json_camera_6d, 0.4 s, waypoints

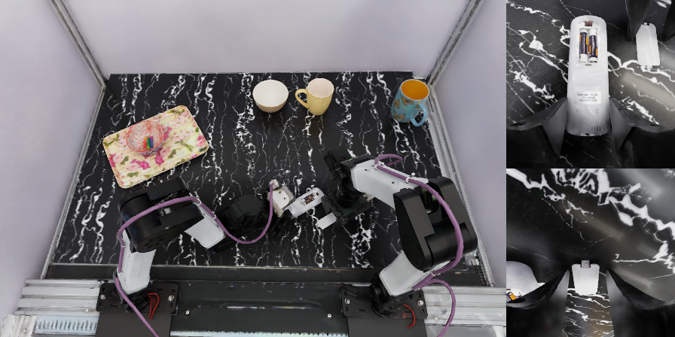R 227 133 996, 16 44 89, 51 73 -45, 41. L 99 120 1005, 82 -25 51, 51 74 -45, 46. Camera 952, -4 -50 -87
{"right": {"position": [0.227, 0.133, 0.996], "rotation": [0.848, -0.519, 0.107, 0.506, 0.734, -0.453], "gripper": 0.041}, "left": {"position": [0.099, 0.120, 1.005], "rotation": [0.264, -0.626, -0.734, 0.505, 0.738, -0.448], "gripper": 0.046}}

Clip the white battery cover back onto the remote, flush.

{"right": {"position": [0.226, 0.134, 0.999], "rotation": [0.852, -0.514, 0.099, 0.499, 0.742, -0.448], "gripper": 0.019}, "left": {"position": [0.098, 0.122, 1.005], "rotation": [0.281, -0.631, -0.723, 0.502, 0.739, -0.449], "gripper": 0.030}}
